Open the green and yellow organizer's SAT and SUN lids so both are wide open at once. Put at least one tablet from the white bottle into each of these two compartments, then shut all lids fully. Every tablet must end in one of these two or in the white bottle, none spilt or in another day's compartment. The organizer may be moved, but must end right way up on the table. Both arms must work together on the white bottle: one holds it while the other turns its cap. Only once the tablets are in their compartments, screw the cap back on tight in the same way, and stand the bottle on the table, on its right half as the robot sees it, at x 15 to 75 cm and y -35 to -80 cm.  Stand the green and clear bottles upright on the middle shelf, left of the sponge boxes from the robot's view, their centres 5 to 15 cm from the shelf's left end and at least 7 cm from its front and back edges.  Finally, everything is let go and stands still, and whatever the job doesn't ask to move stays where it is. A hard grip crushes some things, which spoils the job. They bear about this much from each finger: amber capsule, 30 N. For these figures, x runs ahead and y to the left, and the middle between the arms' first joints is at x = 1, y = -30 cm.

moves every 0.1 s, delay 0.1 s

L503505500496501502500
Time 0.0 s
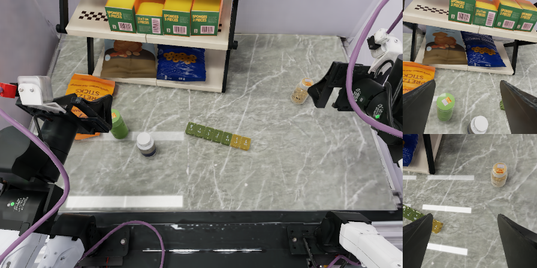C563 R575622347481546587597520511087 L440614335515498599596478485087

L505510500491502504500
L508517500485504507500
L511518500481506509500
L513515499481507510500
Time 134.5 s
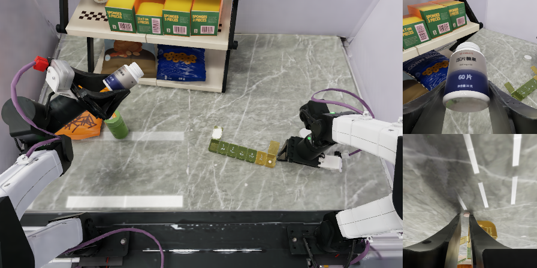C563 R566687325495600505475503403010 L455619347577483562563498422050

hold
hold
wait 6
R500490500
R501481500
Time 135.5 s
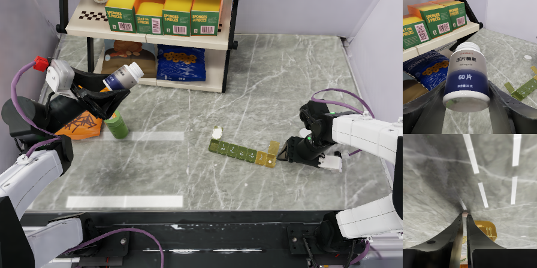C563 R566687325495600504475502403007 L455619347577483562563498422050

R502466500
R502453503502499500500
R498452503504492500500
R494458501504486499500
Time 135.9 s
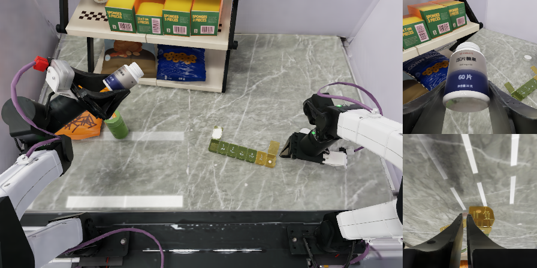C563 R566675326494600506478505403007 L455619347577483562563498422050

R489472497503479498500
R486481497503475498500
R483486500505472498500
R482487503507471498500
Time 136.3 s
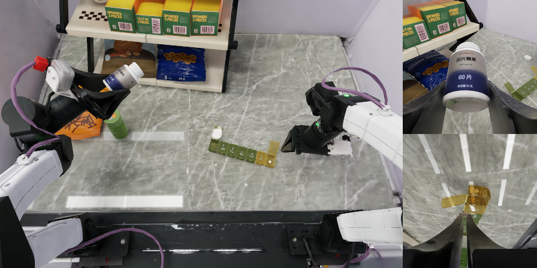C563 R563670325494600506496505400007 L455619347577483562563498422050

R482488506508470498500
R481489507508470498500
R482490508508470498500
R482492508508470498500
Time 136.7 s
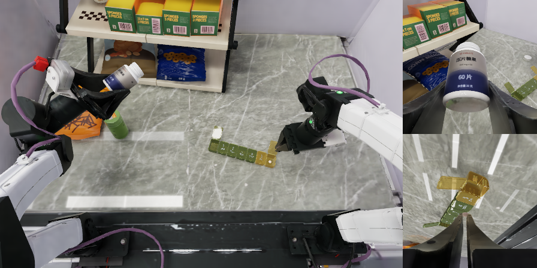C563 R557667326493599509527511404007 L455619347577483562563498422050

R482493508508470498500
R481493510509469498500
R480494512509469498500
R479494513510469499500
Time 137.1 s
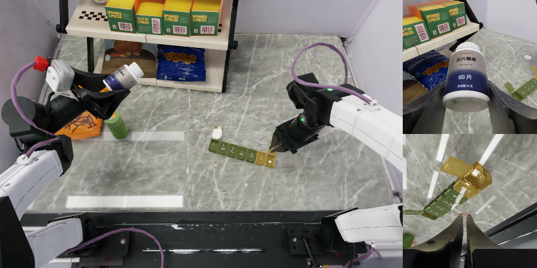C563 R552666326492599510553513416007 L455619347577483562563498422050

R479494514511470499500
R479494514511470500500
R478494515512470500500
R477494516512469500500
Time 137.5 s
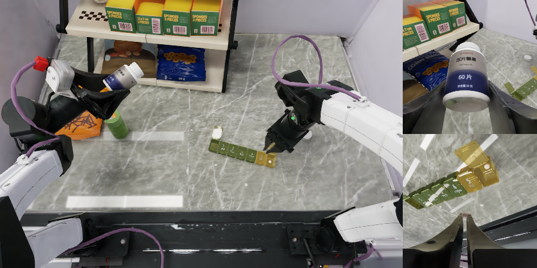C563 R547666326490599512574515434007 L455619347577483562563498422050

R476494516512469500500
R476494517512469501500
R476495517512469501500
R475495517512469501500
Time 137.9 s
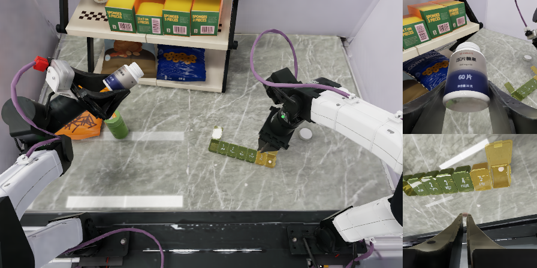C563 R542665327488598513590517459007 L455619347577483562563498422050

R474495516512469502500
R473495516512469502500
R473495516512469502500
R471495516511469503500
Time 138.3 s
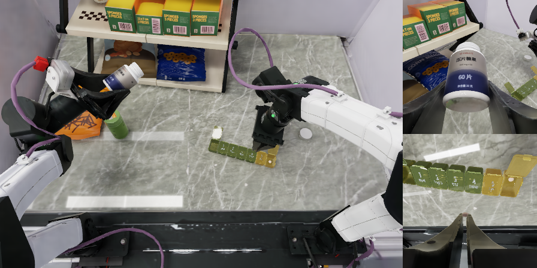C563 R537666328486598514598516486007 L455619347577483562563498422050

R471496516511469503500
R470496516511469504500
R470496515511469504500
R469496514511468504500
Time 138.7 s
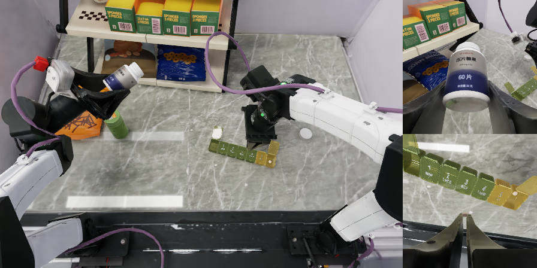C563 R533666329484598514598515511007 L455619347577483562563498422050

R468496514511468505500
R468497514510468505500
R467497514510468505500
R466497514510468505500
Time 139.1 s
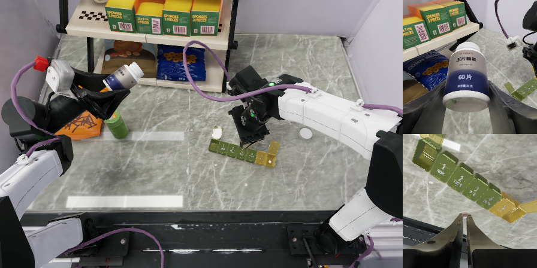C563 R528667330481597513591513539007 L455619347577483562563498422050

R466498513510468505500
R466498513510468506500
R466499513510468506500
R466499513510468506500
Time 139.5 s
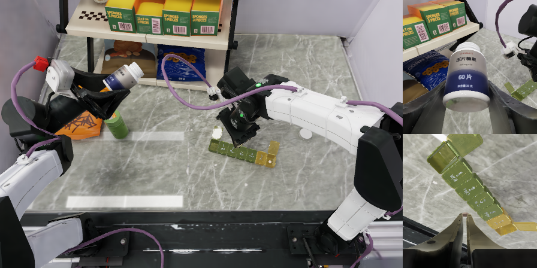C563 R522669331478597511575509566007 L455619347577483562563498422050

R465500512510468506500
R465500512509469506500
R469498511508476507500
R471498511507479507500
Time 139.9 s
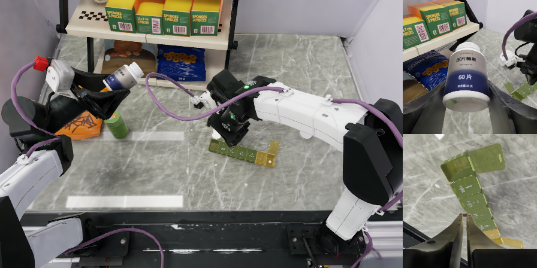C563 R518671331477597508557506582007 L455619347577483562563498422050

R473497510507481507500
R472498510507481507500
R472498508506484507500
R473498508506485507500
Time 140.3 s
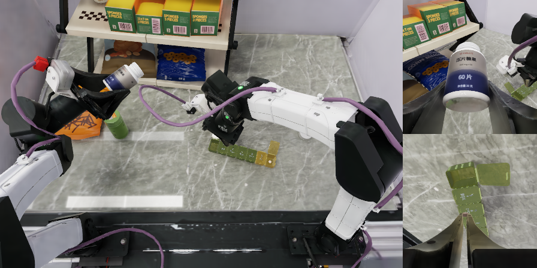C563 R516672332476597507544504590007 L455619347577483562563498422050

R473497508505486508500
R474496509505487508500
R474496508505488508500
R476496507505491508500
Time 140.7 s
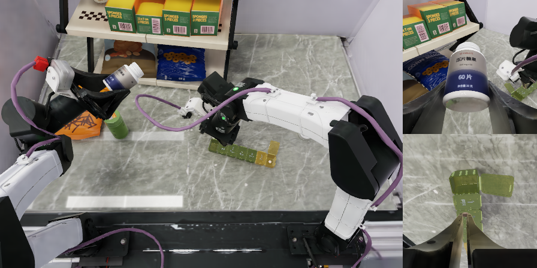C563 R514673332476597506534503594007 L455619347577483562563498422050

R477495506504493508500
R478494506504495508500
R480495506503496507500
R480494506503497507500
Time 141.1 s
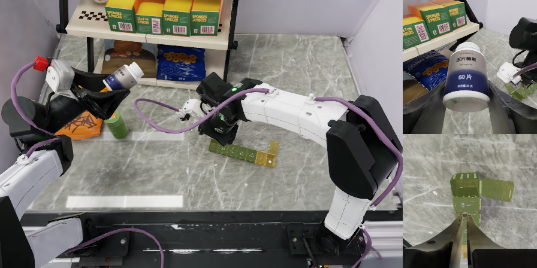C563 R513673333475597506531502595007 L455619347577483562563498422050

R480494506503497507500
R482495505503498507500
R487496504502499505500
R493498502501500503500
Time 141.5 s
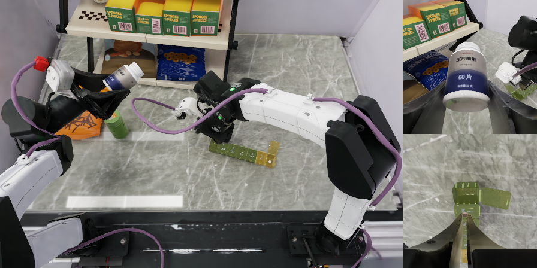C563 R509672334470595508529502596007 L455619347577483562563498422050

R497499501
hold
hold
hold
